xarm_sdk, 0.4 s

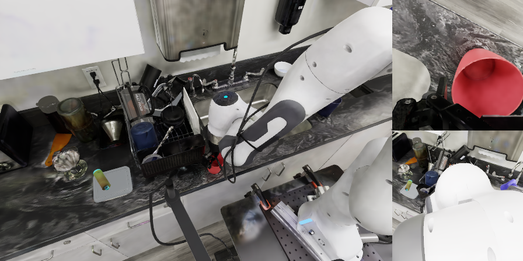R 332 264 76, 0 0 -100, -44 90 0, 88. Camera -45 490 810, 59 -22 -78, -35 -94 0
arm.set_servo_cartesian([332.1, 263.7, 76.1, -179.7, 0.1, -154.1])
arm.set_gripper_position(848)

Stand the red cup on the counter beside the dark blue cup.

arm.set_servo_cartesian([334.6, 265.1, 62.1, -179.7, -0.2, -154.5])
arm.set_gripper_position(850)
